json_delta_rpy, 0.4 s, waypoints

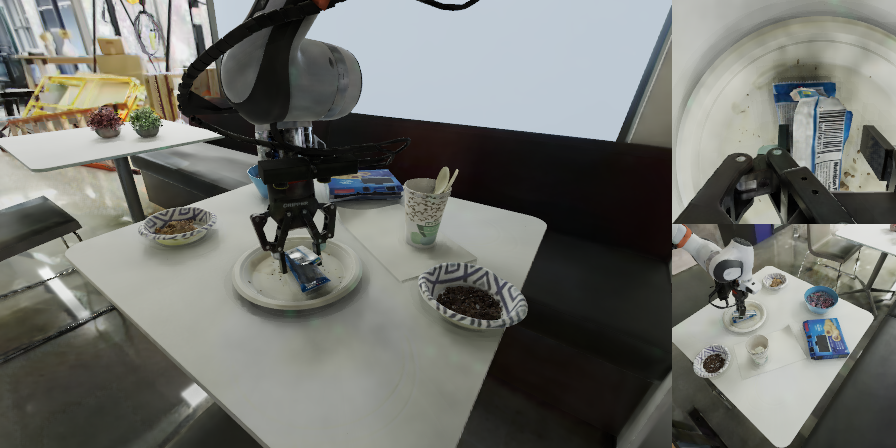R 601 142 36, -23 13 -96, 49 87 0, 56. Camera 268 471 345, 55 -70 -45, -79 -62 0

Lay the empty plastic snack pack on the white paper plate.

{"arm": {"position": {"x": 14.0, "y": -1.7, "z": 70.0}, "rotation": {"roll": -0.1, "pitch": 0.2, "yaw": -0.3}}}
